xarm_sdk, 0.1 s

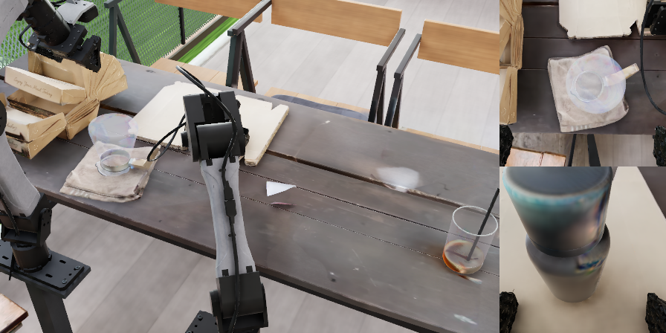R 542 65 27, 87 0 -50, 0 -100 0, 89. L 280 278 313, 48 1 -88, -1 -100 -1, 94. Camera -534 -495 877, 71 33 -62, 43 -90 0
right.set_servo_cartesian([542.2, 64.9, 27.2, 179.7, -60.0, 0.2])
right.set_gripper_position(805)
left.set_servo_cartesian([280.3, 277.8, 312.6, -179.3, -28.5, -0.7])
left.set_gripper_position(850)

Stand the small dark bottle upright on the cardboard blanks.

right.set_servo_cartesian([517.3, 67.8, 73.6, 180.6, -62.2, -1.1])
right.set_gripper_position(809)
left.set_servo_cartesian([280.2, 277.7, 312.8, -179.3, -28.5, -0.7])
